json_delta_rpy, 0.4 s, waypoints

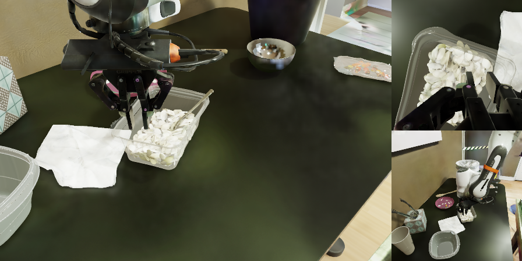R 491 85 83, -3 -1 -100, 67 74 -2, 22. Camera 67 311 435, 60 -50 -62, -65 -76 -1

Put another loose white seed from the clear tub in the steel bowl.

{"arm": {"position": {"x": 3.9, "y": -0.1, "z": -40.2}, "rotation": {"roll": 0.4, "pitch": -1.4, "yaw": 0.5}, "grip": 0.27}}
